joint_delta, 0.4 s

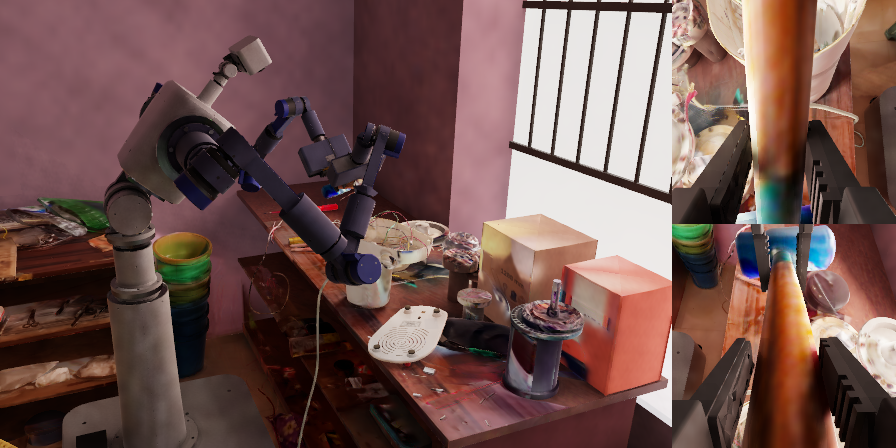R joints -10 79 69 -111 65 99 -41, 454 -53 339, 15 74 -66, 98 1 22, 28. L joints -11 87 -40 -100 -58 90 16, 461 31 303, 19 -59 -78, -98 -4 -21, 21. Camera -243 -1652 849, 36 87 -34, 93 -38 0

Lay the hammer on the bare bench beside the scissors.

R500499500499503496500523 L503499499499501500501479
